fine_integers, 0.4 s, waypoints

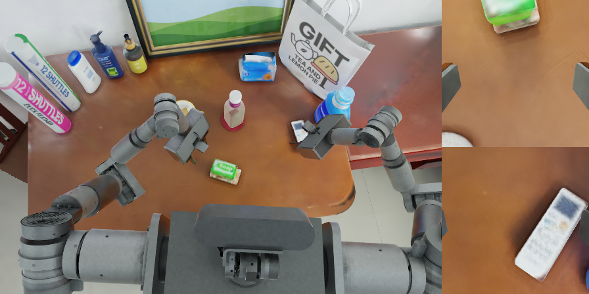R 408 -206 141, 32 38 -87, 76 -65 0, 78. L 339 131 118, -14 -24 -96, -87 49 1, 66. Camera 4 39 1196, 32 2 -95, 5 -100 0
40766,-20558,14097,-25785,-11930,-6878,7799,33942,13126,11797,14638,-24918,1990,6575

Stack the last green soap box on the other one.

40766,-20547,14103,-25886,-11853,-6858,7771,37025,24547,13542,12220,-25430,2047,6539
